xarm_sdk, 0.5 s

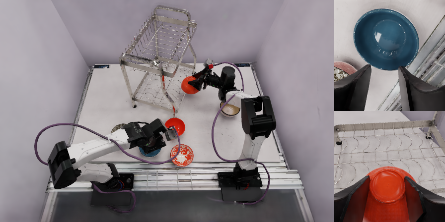R 489 -103 186, 47 88 -5, 88 -47 2, 48. L 149 123 112, 30 -19 -93, -91 -35 -22, 40. Camera -173 18 949, 52 2 -86, -1 -100 -3
right.set_servo_cartesian([489.2, -103.3, 186.2, 158.2, -86.7, 83.6])
right.set_gripper_position(479)
left.set_servo_cartesian([148.5, 122.9, 111.6, -166.5, -16.2, -72.5])
left.set_gripper_position(395)

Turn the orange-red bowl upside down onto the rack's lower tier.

right.set_servo_cartesian([543.9, 3.9, 164.9, 175.9, -86.1, 65.7])
right.set_gripper_position(58)
left.set_servo_cartesian([111.6, 112.0, 60.4, -167.5, -14.5, -78.2])
left.set_gripper_position(398)
